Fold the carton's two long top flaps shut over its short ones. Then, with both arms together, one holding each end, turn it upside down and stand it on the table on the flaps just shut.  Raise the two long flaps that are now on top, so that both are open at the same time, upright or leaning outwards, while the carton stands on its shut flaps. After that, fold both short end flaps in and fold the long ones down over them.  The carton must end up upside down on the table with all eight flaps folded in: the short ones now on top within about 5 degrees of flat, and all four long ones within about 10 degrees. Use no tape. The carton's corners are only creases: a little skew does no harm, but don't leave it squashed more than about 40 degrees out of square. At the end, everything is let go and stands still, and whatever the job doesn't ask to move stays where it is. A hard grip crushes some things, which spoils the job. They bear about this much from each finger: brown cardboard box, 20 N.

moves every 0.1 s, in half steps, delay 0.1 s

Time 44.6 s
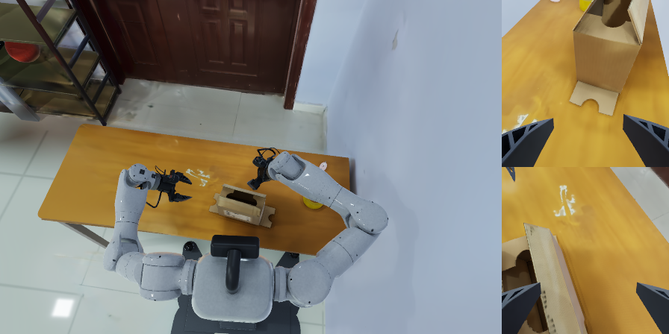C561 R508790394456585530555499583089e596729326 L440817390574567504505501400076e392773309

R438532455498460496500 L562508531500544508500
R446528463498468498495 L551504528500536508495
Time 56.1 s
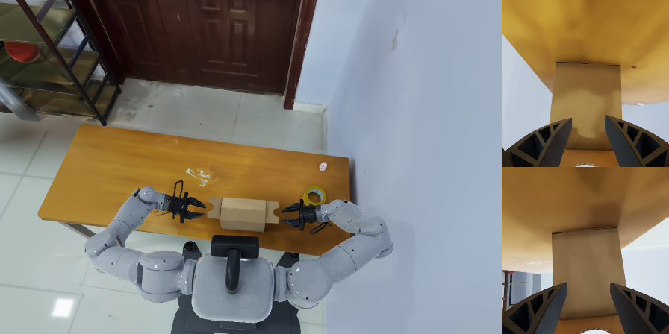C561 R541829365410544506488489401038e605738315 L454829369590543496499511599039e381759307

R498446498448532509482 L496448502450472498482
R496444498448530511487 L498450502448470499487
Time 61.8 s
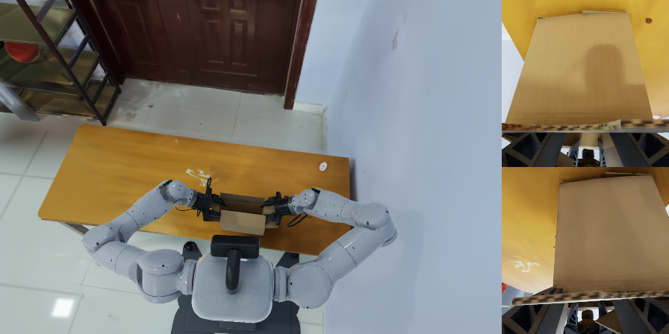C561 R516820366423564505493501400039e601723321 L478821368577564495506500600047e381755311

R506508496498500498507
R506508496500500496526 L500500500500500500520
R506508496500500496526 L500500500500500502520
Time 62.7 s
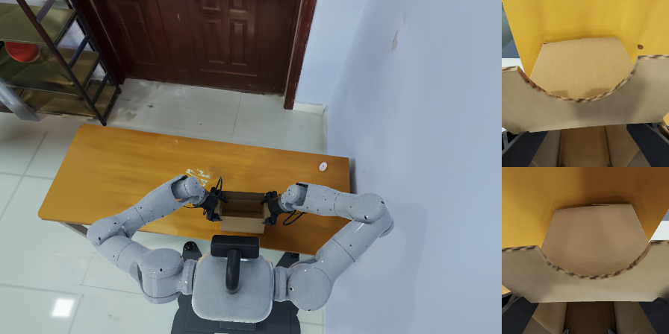C561 R516823366448586503493499400084e594714326 L478823368551586497504501600085e385754319

R498476500499498488493 L510474504504504510492
R516448499503496518490 L490444502501504480491e469462479
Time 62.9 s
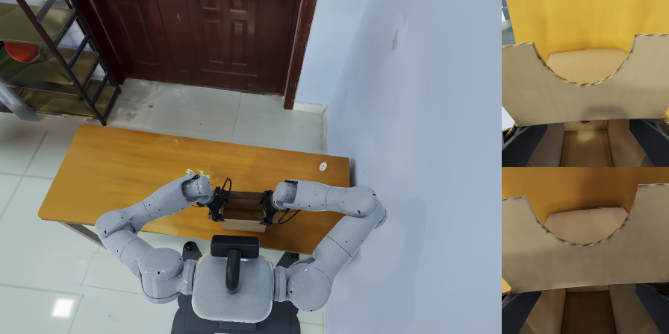C561 R514822366458591502493499400087e591711329 L480822368542591497506500600087e387754324

R562456501503502530481 L438454509499496470481e441452439
R582468498504504536486 L414470512500496466486
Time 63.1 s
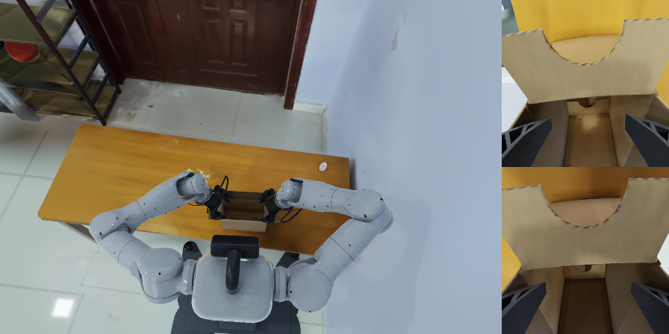C561 R516816365450587502496500400077e595710324 L479816367551586496508500600077e384750320

R606492497502506540482 L390496509496496464483
R616504498502504542489 L380512506494496462489
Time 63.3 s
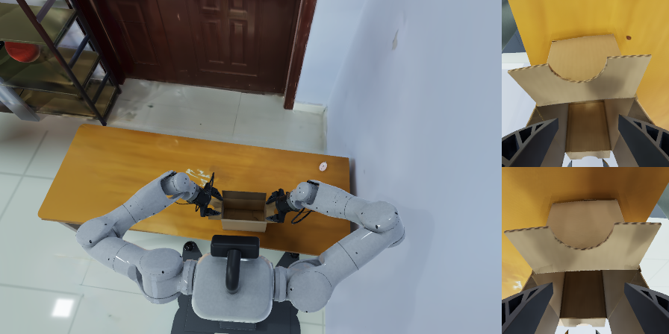C561 R524813365438578503496500400064e603713315 L471812369563577496508498600065e378746313

R596520499499506528493e528538461 L402524507495494474493
R568526501501506518500 L430530503495494484500
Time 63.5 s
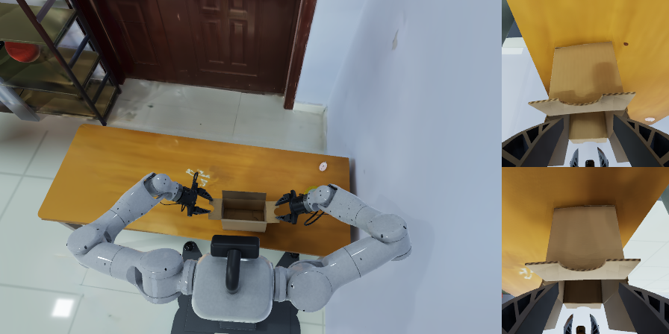C561 R535814364427569503496500400056e607717309 L460813370573568496508498600057e375744307

R532516498500502508500 L470518499496498492500
R516510499 L488512497
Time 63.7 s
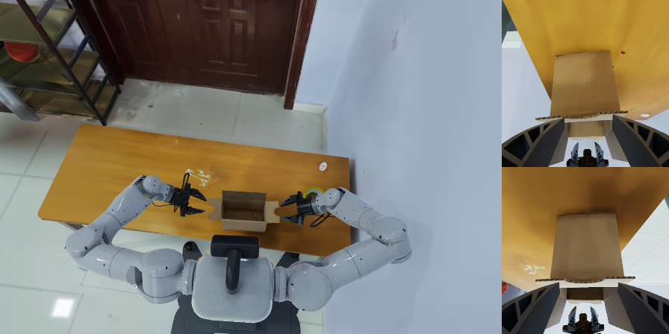C561 R540816364424564504495500400055e608720308 L454815370576564496506499600056e374744306

L502504498
L502502498
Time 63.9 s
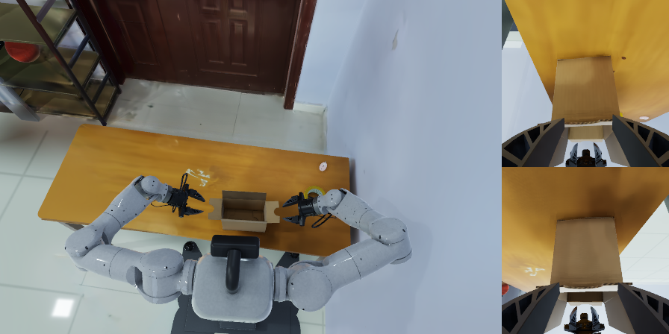C561 R541816364424564504494500400055e608720308 L453816370576564496506500600056e374744305

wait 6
R500520500 L504520498
R500540500 L506538498
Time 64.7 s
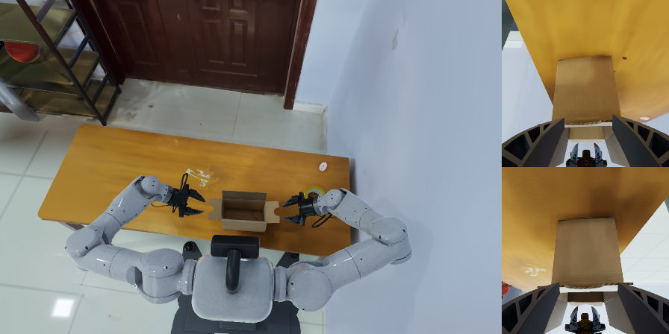C561 R541817364424564505494500400055e608720308 L454817370576564495506500600056e375744306

R488550497 L516550495
R478550499 L526552497
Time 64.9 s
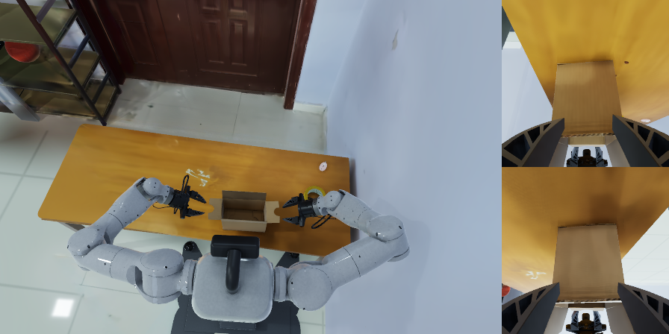C561 R541821364424565505493500400055e607722311 L454821370576564495506500600056e375746306

R460530500 L540532494
R450510500 L548510496
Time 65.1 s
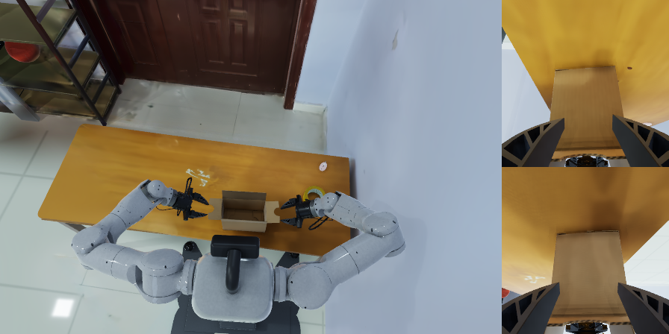C561 R539826365424565505493500400055e605723314 L457826369576565496506500600056e377748308

R462482500 L532482498
R484466495 L512466499
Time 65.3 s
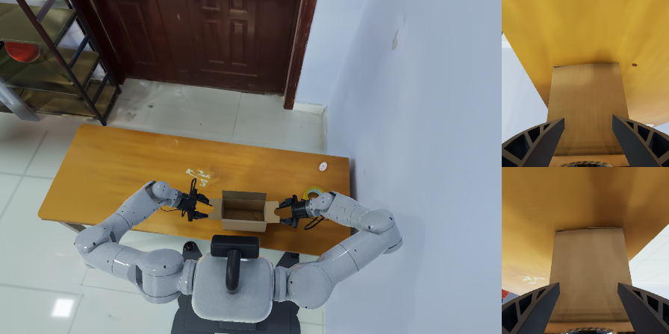C561 R534826365424565505494500400055e604723316 L462826368576564495506501600056e377749309

R496454500500498494500 L498452504502498506500
R498450498499498488500 L498446506505498512500
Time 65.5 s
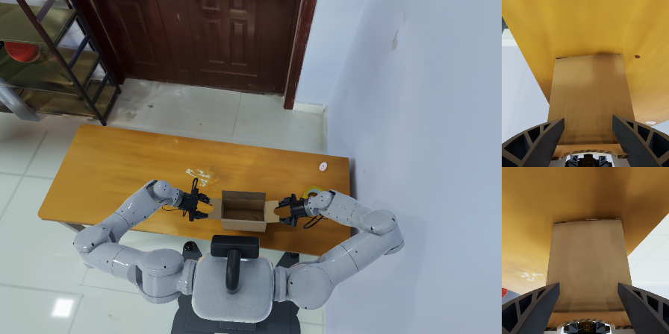C561 R533822365425566504494500400055e605721314 L463823368576565495506501600056e377748308

R484446501501498486500 L510442506505500516500
R474450499499500486500 L520446505505500518500
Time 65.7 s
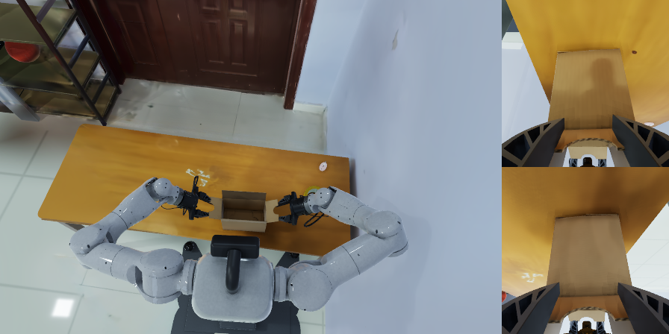C561 R533817365428570504494500400055e606718312 L463818368572569495505502600056e376746308

R460458498499500486500 L534454504505502516500
R452468498499498484500 L542462504505502516500
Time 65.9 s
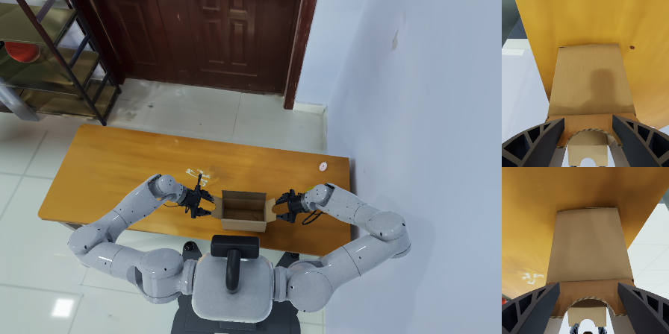C561 R531813365433574504493499400055e606714311 L465813368567574496504502600056e376745309

R442480499501496486500 L554474501505502514500
R438488501501496486500 L560484501505502512500
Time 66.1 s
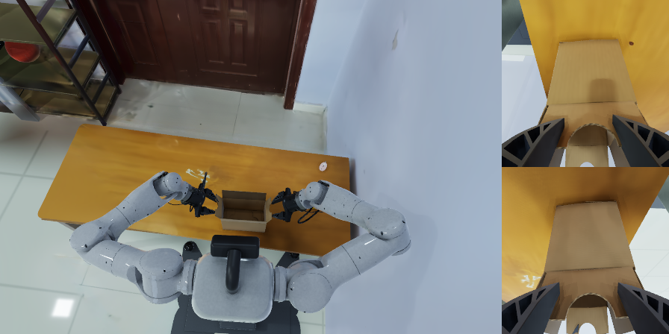C561 R526810366437578504493500400055e604711313 L470811368563578496504501600056e377745311

R442506499499498488500 L558500501504502510500
R444516499500496490500 L556512499502502510500
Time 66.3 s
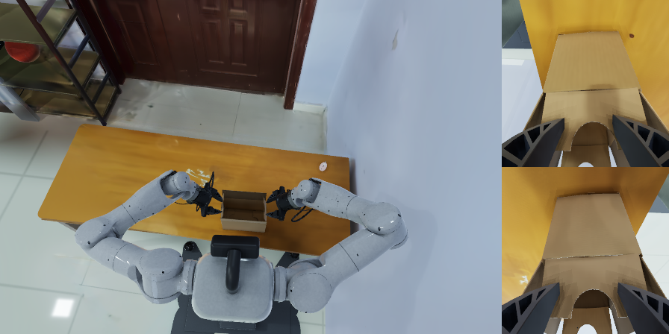C561 R520809366441581504493500400055e601709317 L475810368559581497504501600056e380747315

R456532494498496494500 L544526498502502506500
R464540496 L536534500
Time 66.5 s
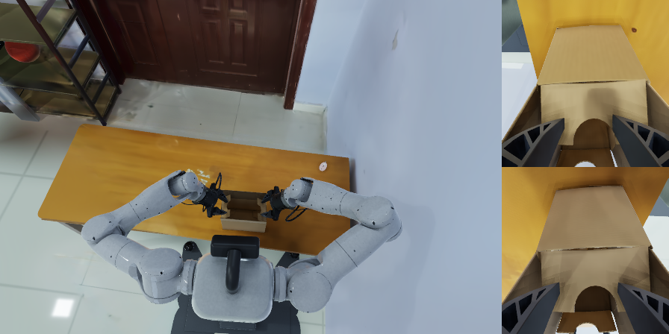C561 R516812366444583504494500400055e597709321 L480812367556583497504500600056e382749319

R480540495 L518536501
R488532497e481508523 L510532498
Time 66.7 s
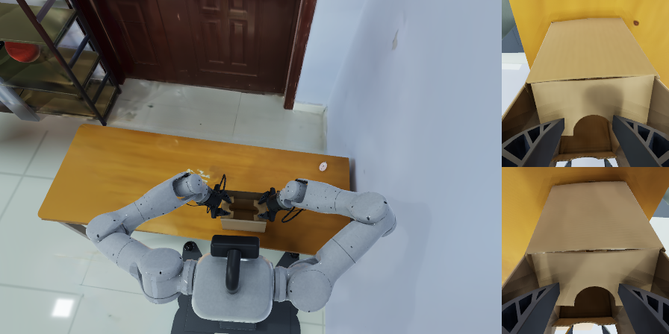C561 R513816366444583503494500400055e595710325 L483815368556583498505500600056e384751320

R494502500500500500494e488492509 L504502498500500500494
R498476498500500498494 L502476498500500500494
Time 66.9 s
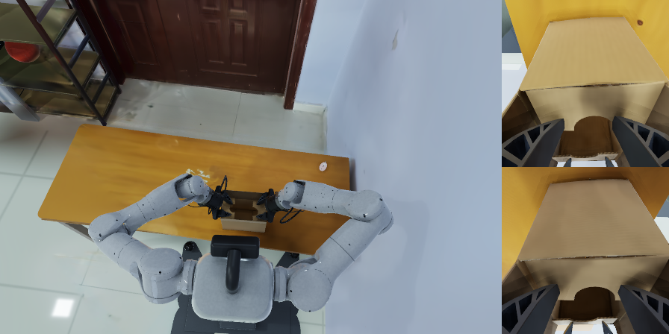C561 R512817366444583503494500400054e594711326 L484818367556583497505500600055e385752321

R492454502500500500479 L506450498502500500479
R486444507500500502482 L508440500502500498481
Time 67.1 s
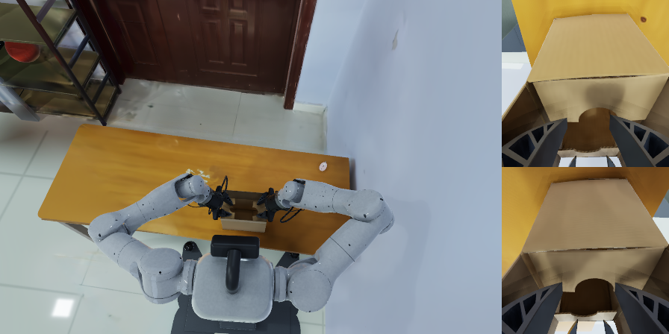C561 R512814366444583503494500400045e593708326 L485815366556583497505501600047e385752321

R483444517500498504474 L512440491502500498474
R481448523502498504483 L511446483502500498483
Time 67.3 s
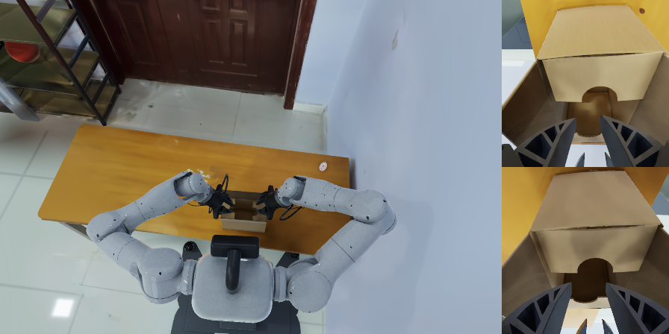C561 R510809367444583503494499400029e594706324 L486809365557582496505501600029e384751321

R478460545502500500483 L518456463502500498483
R475468559500500500490 L522468449502500500490
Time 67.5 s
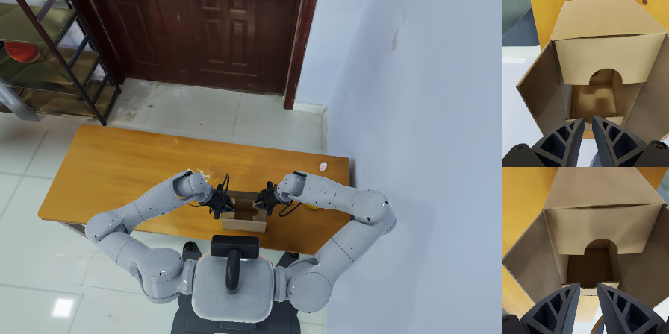C561 R509804370443582503494500400014e593705325 L487804362557582496505501600015e384750321

R471488569502500500488 L525488433502502500489
R471506571502500500494 L525504429502500500494
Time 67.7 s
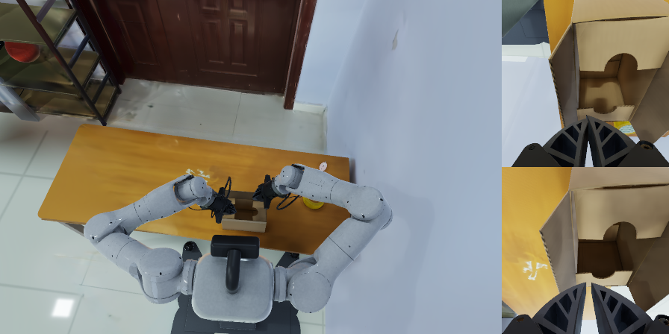C561 R506801377443582503494500400003e589704328 L490801357557582497505500600003e383750320

R477516555 L517514441
R482518541 L512516457
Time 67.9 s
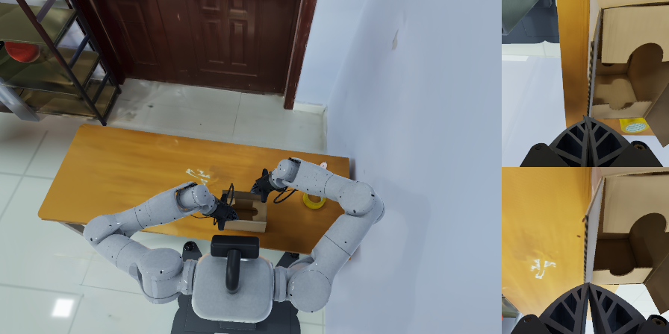C561 R504802384443582504494500400000e585705332 L492802350557582498505499600000e383751318

R489512519 L503510480
R494504502 L500504492
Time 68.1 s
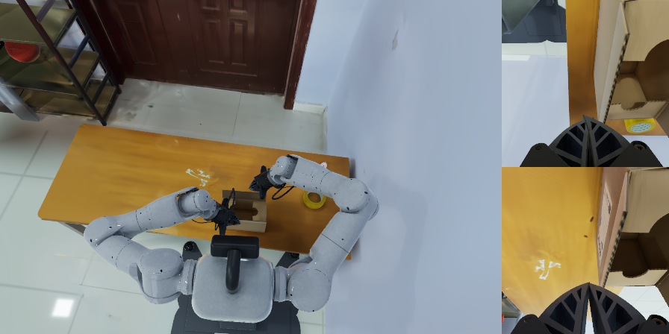C561 R503803387443582504494500400000e583706334 L493803347557582498505499600000e383752318

R496500496
R496500496
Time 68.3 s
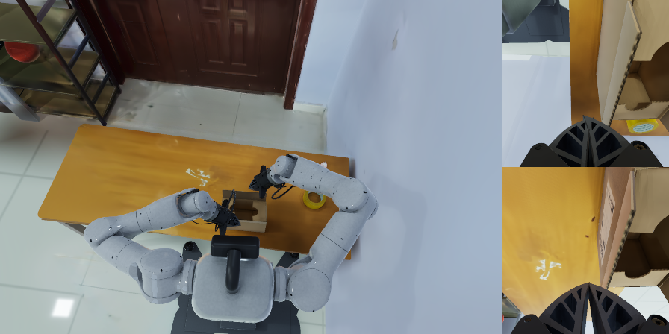C561 R502804388443582504494500400000e582707334 L494803346557582497505500600000e382752317

R496500498
R496500498
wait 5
R498516490 L500516510
R497532482500498500500 L501532520
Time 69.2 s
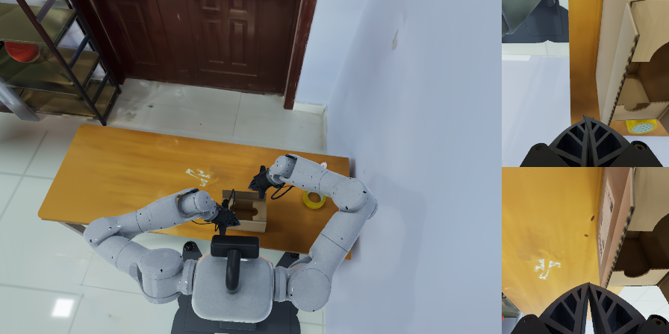C561 R502804387443582504494501400000e582707335 L493804346557582498505499600000e383752317

R500528466 L504524532
R502514458 L504510540
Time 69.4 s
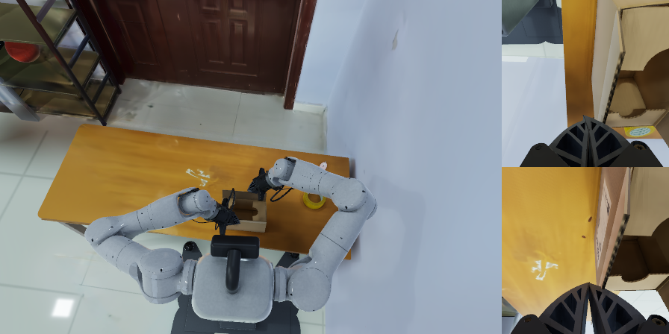C561 R501807385443582503495501400000e582708335 L493807349557582498505500600000e383753318

R504510452 L504506550
R504512452 L502512550
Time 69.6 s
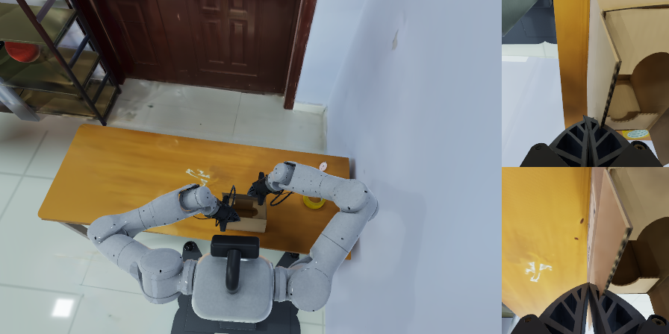C561 R501808381443582503495501400000e584708334 L493808353557582497505500600000e385753320

R504524456 L502522542e513494523
R504530460 L504526540e513494523
